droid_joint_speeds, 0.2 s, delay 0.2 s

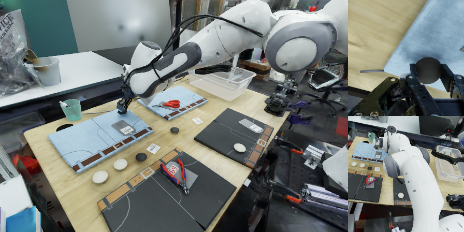R joints 17 69 -10 -61 19 155 -19, 853 159 44, 43 9 -90, -27 96 -3, 38. Camera 308 608 481, 42 -71 -56, -83 -55 7

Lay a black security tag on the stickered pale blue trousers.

[-0.02, 0.00, 0.04, 0.00, -0.06, -0.01, 0.02, 1.00]
